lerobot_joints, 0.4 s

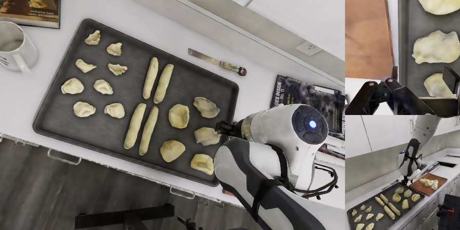R joints 0 19 -20 -134 -6 158 6, 510 -207 103, 6 -18 -98, 35 92 -15, 68. Camera 449 200 724, 19 -32 -93, -7 -95 32
{"j1.pos": 0.5, "j2.pos": 19.0, "j3.pos": -20.2, "j4.pos": -133.6, "j5.pos": -6.3, "j6.pos": 158.1, "j7.pos": 6.4, "grip.pos": 78}

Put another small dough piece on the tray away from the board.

{"j1.pos": -1.9, "j2.pos": 19.9, "j3.pos": -23.3, "j4.pos": -131.8, "j5.pos": -2.6, "j6.pos": 157.0, "j7.pos": 12.6, "grip.pos": 77}
